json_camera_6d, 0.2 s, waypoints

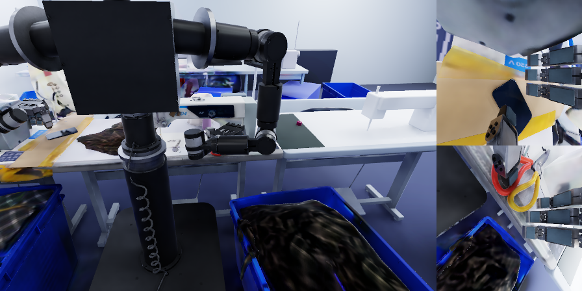R 31 22 1198, -3 85 52, -95 13 -27, 35, tips -110 -57 137, -127 -133 129, -82 -127 127, -52 -136 120. L -943 -112 1303, -1 85 52, -77 -34 55, 49, tips -110 62 134, -112 118 134, -87 136 134, -65 157 127. Camera 621, 0 -87 -49
{"right": {"position": [0.031, 0.022, 1.198], "rotation": [0.302, 0.510, -0.806, -0.953, 0.131, -0.274], "gripper": 0.035, "thumb": [-0.110, -0.057, 0.137], "index": [-0.127, -0.133, 0.129], "middle": [-0.082, -0.127, 0.127], "ring": [-0.052, -0.136, 0.120]}, "left": {"position": [-0.943, -0.112, 1.303], "rotation": [-0.643, 0.395, -0.656, -0.766, -0.338, 0.547], "gripper": 0.049, "thumb": [-0.110, 0.062, 0.134], "index": [-0.112, 0.118, 0.134], "middle": [-0.087, 0.136, 0.134], "ring": [-0.065, 0.157, 0.127]}}

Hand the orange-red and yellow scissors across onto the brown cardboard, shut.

{"right": {"position": [0.044, 0.009, 1.167], "rotation": [0.397, 0.498, -0.771, -0.917, 0.180, -0.356], "gripper": 0.033, "thumb": [-0.110, -0.057, 0.137], "index": [-0.128, -0.134, 0.129], "middle": [-0.082, -0.127, 0.127], "ring": [-0.052, -0.136, 0.120]}, "left": {"position": [-0.941, -0.106, 1.302], "rotation": [-0.640, 0.389, -0.663, -0.769, -0.336, 0.544], "gripper": 0.047, "thumb": [-0.110, 0.062, 0.134], "index": [-0.112, 0.117, 0.134], "middle": [-0.087, 0.136, 0.134], "ring": [-0.065, 0.157, 0.127]}}
